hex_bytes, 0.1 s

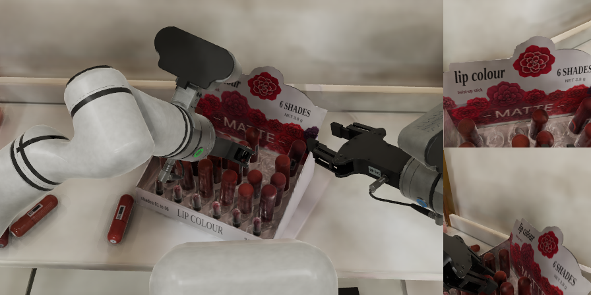R 142 606 525, -59 37 72, 77 1 63, 41. L 20 638 535, 36 77 53, 83 0 -56, 21. Camera 722, 0 77 64, 100 0 0

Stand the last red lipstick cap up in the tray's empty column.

8008008008008008005387F680281D800800800C12
